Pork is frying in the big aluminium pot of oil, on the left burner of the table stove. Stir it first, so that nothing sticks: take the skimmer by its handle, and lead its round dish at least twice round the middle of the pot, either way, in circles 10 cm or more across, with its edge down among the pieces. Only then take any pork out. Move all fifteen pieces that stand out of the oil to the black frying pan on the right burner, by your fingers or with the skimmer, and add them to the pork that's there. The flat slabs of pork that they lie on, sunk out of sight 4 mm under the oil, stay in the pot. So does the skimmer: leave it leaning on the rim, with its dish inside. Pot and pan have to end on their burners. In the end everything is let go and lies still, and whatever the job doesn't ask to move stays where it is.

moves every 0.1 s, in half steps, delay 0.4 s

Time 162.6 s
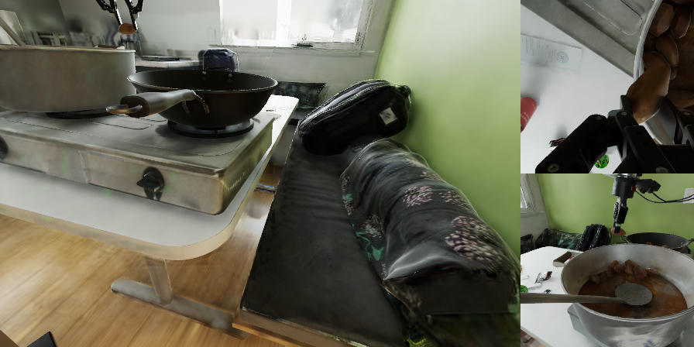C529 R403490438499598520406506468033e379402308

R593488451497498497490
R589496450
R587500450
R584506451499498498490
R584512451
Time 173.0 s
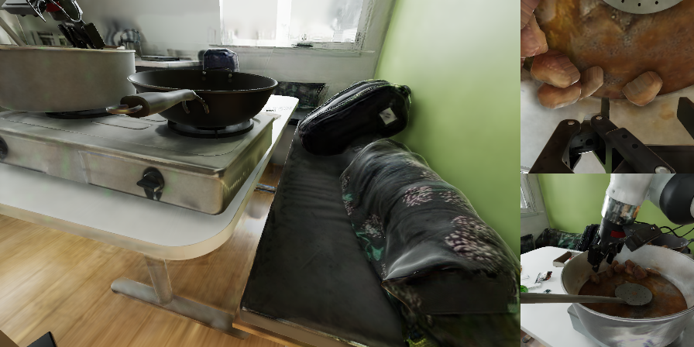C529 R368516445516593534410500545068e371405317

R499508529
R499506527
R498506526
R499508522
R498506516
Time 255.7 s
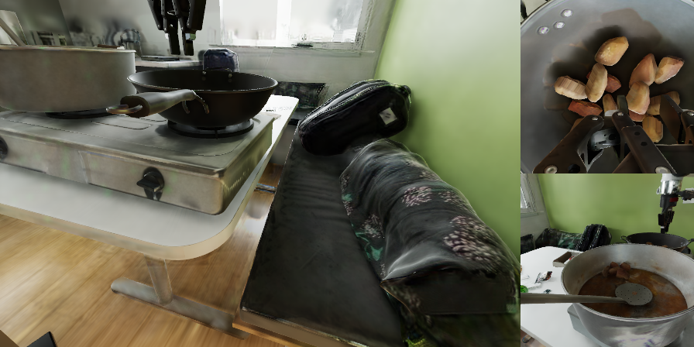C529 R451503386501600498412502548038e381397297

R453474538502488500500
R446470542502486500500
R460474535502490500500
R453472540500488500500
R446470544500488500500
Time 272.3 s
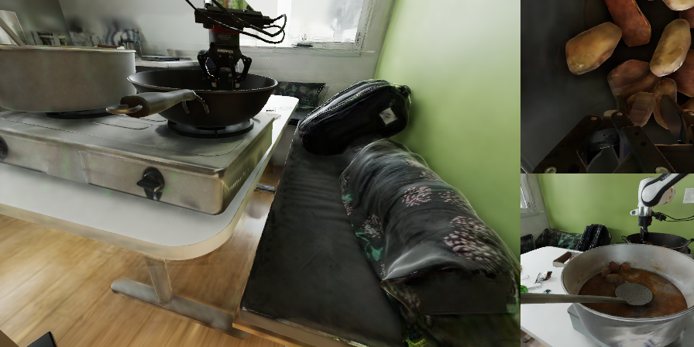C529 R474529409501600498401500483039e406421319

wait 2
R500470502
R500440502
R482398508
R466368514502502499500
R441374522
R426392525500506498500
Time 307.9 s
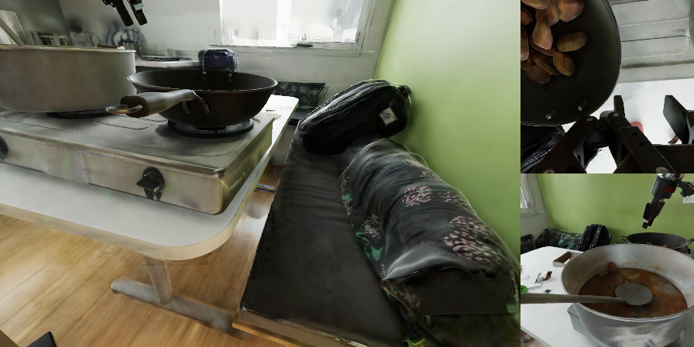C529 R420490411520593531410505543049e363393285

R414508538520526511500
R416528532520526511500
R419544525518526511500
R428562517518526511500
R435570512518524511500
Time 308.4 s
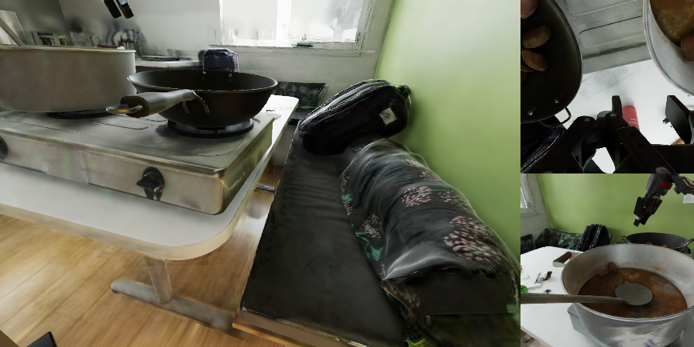C529 R407486419519590539415495553049e361393286

R444578511519524513505
R448582512519524513505
R459582516519524513500
R472564514515518514500
R477558519515518516500
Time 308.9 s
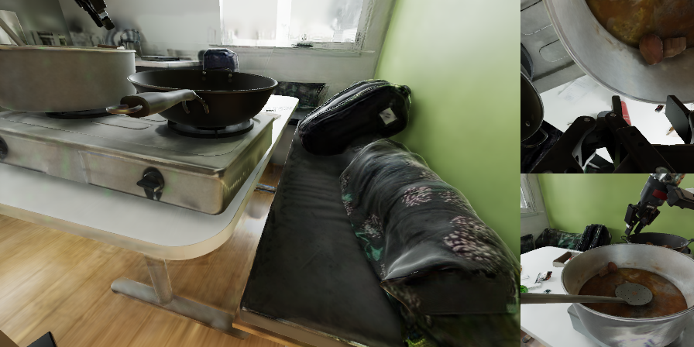C529 R392495423520586546424484563050e361394289

R483544518511514513500
R486546530513514514500
R488546538515514516500
R492548541515514516500
R496538534511512515500
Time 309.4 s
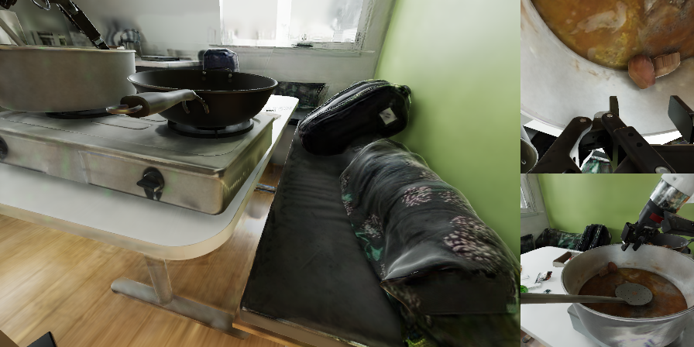C529 R387507425522583551431476569054e367395296

R496532532505508512500
R495526530504506509500
R495522528503504505500
R499520522
R501520521
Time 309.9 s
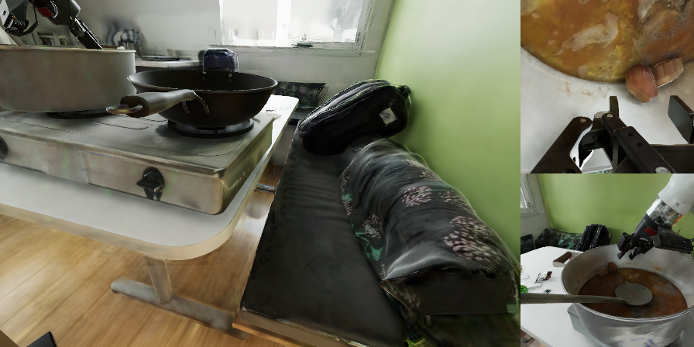C529 R387515429521581555437468571054e376399303

R501518519
R501518519
R499518518
R499512514
R498508510
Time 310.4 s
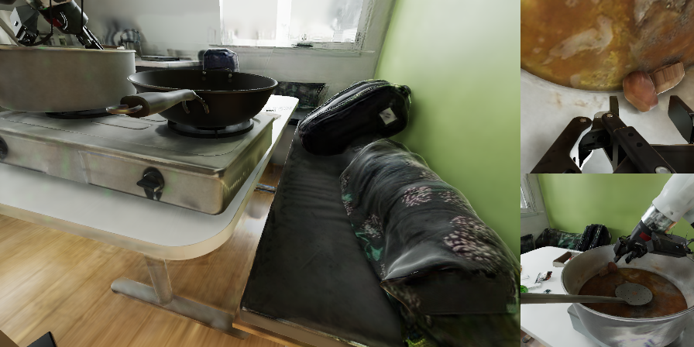C529 R387518432520581556437467570054e381401307

R498504508
R499502506
R499500506
R499500504
hold
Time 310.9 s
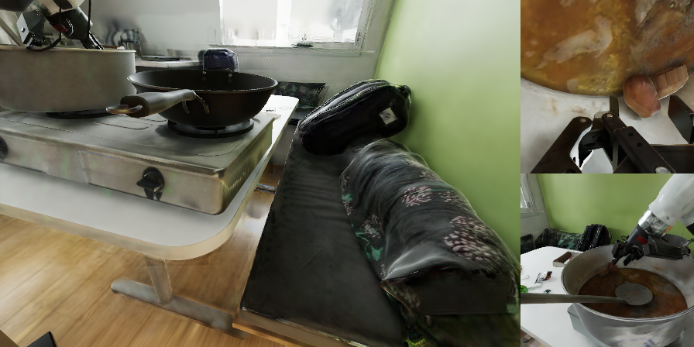C529 R387520434520581556437467570054e383403309

hold
hold
hold
hold
hold
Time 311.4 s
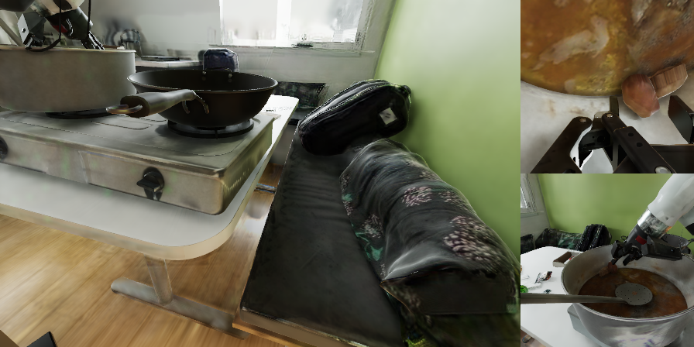C529 R387520434520581556439466571054e383403309

R503512513495502497500
R505522522491504494500
R500524523491502496500
R498528524492500500500
R501528521494498500500
R504528517
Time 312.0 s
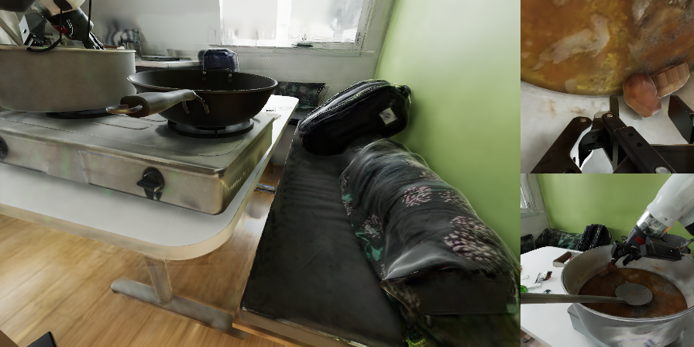C529 R388521435523581554439468573054e384404310

R504524516
R505522514
R503514511
R503514511
R503512511
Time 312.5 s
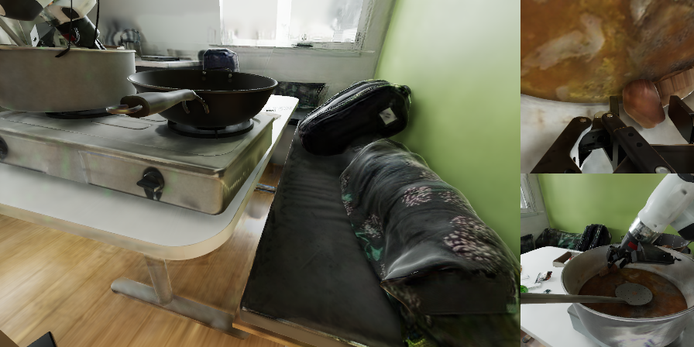C529 R388526439524582552440470575054e386407314

R502508509498496500460
R500504506500498500460
R501502502500498500460
R504504499498498500460
R507506496498500500469
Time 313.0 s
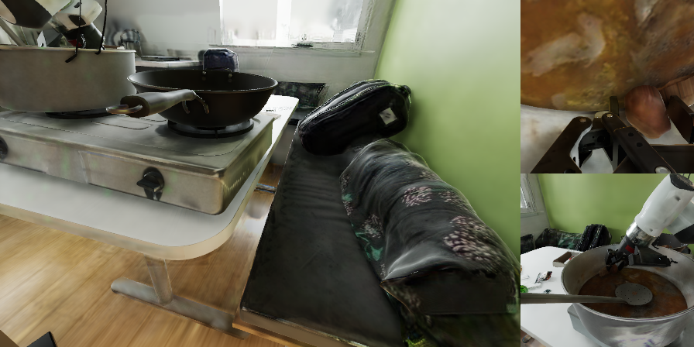C529 R389528441524582552440470574050e388409317

R507506496498500500469
R507506496498500500469
R505506497
R505506497
R505506497
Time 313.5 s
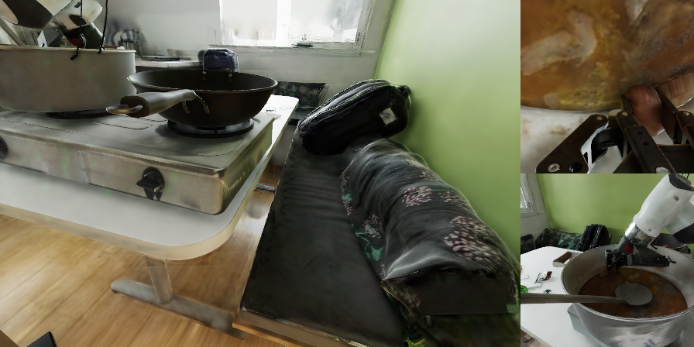C529 R388528441524582552440470574032e387408316

R497472479
R490440458
R498394444496498501490
R502360435495498503490
R501372440
R516380446495496497490
R514414454495496497490
R528410462490496499490
R526428469492498498490
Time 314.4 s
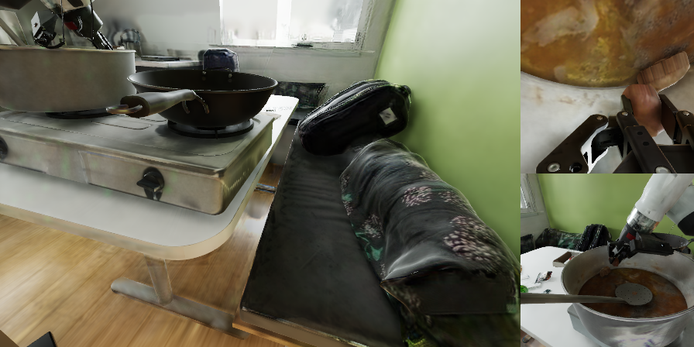C529 R390514438521584549441471575032e383403309

R543420470488498499490
R555410471486496499490
R566414469485496500490
R569420470488496499490
R548446475492498500490
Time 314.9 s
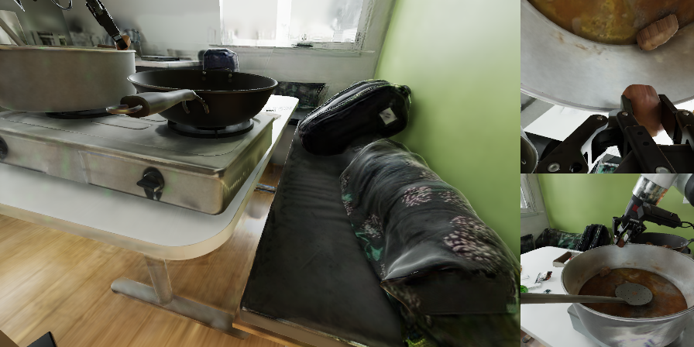C529 R397500434519587546440473576031e373397299

R549466471492498500490
R552478466491498502490
R562488460489496503490
R567492455489496503490
R568498453489498503490
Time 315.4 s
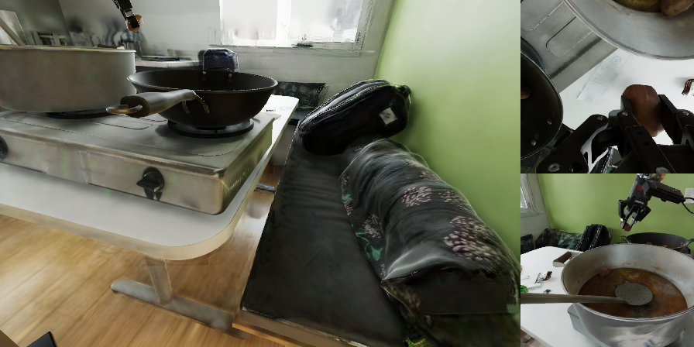C529 R411489429518590539440479577031e368395295

R563504454490498506490
R560508457490496506490
R560510459490496506490
R561512464490496508490
R563512464490496508490
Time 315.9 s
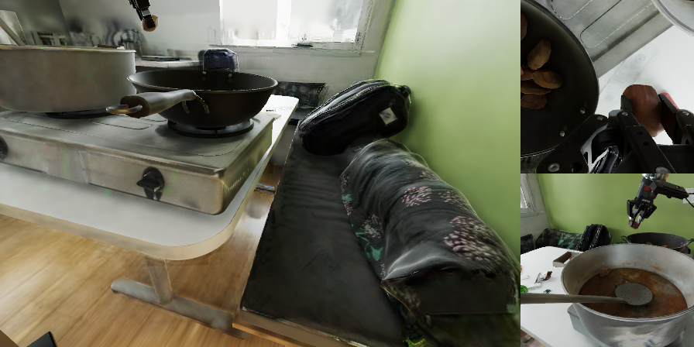C529 R426490420516593532439484578031e371395294

R562512466492496508490
R564512467492496508490
R564512469492496508490
R564512469492496508490
R566512469492496508490
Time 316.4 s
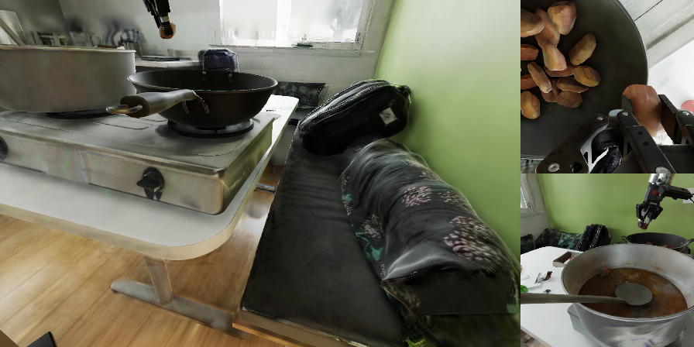C529 R440495411514596525439489578031e375396295

R567512470492496506490
R570512468490496506490
R570510468490496506490
R572510467489496503490
R574512469489496503490
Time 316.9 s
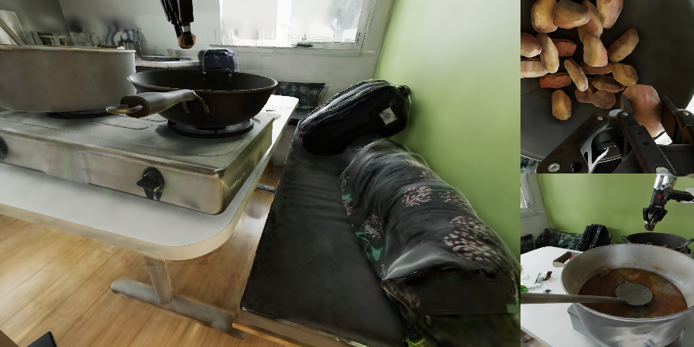C529 R454500402510598519439491578031e383398296

R571518471491496504490
R569526472491494504490
R561538478490494506490
R556550483490496506490
R543556494491496504490
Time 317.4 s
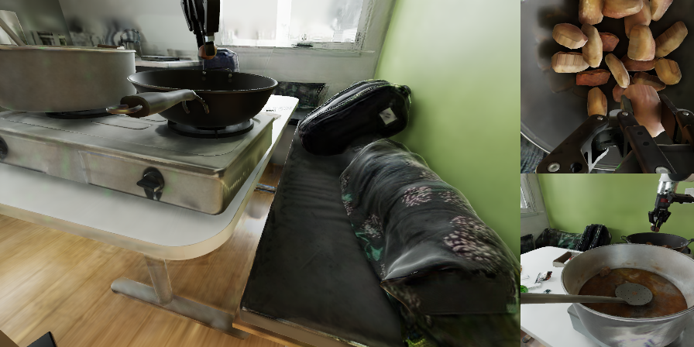C529 R468505393506599512438494578031e391401297

R531554502493496504490
R519546507493496502490
R511522513
R506512516
R502506517
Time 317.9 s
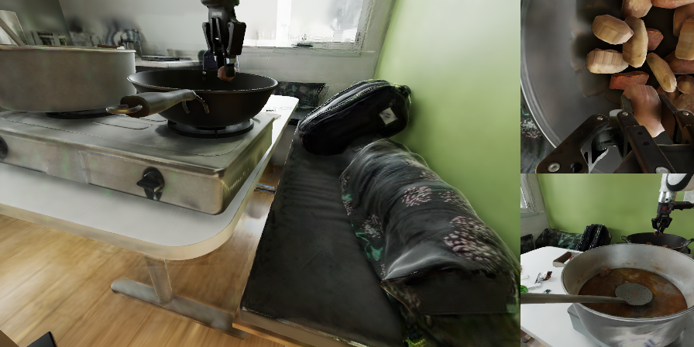C529 R478516387503600506437497578031e401406299

R502506515
R503506513
R504506516
R506506516
R508504518503502495490
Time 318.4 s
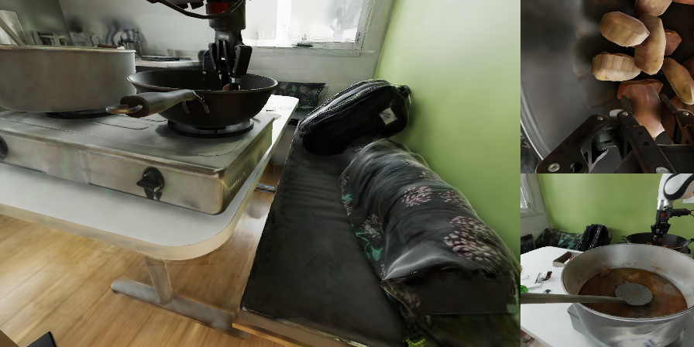C529 R479524387501600503436498577031e406410301

R507502520503502495490
R507496520503502495517
R507490520505502495517
R507486520505502495517
R505484520505502495510
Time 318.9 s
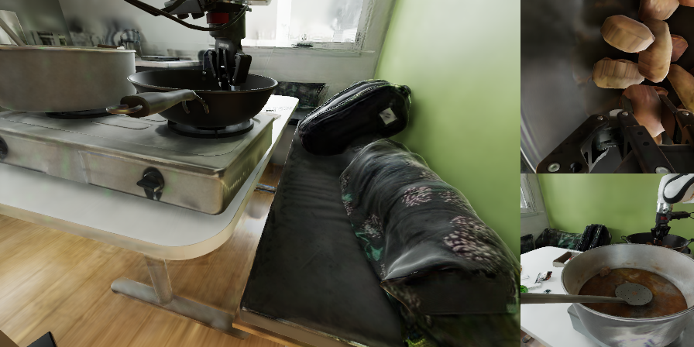C529 R479527386500600502436498576031e407411302

R506484518503502495500
R502488515503502495500
R499492510
R497494503
R498496500
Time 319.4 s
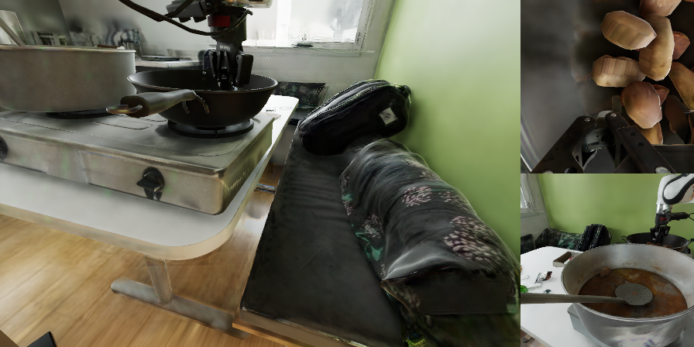C529 R480527387501600503436498577048e407411302

R497498495
R497498495
R497498495
R497498495
R497498495
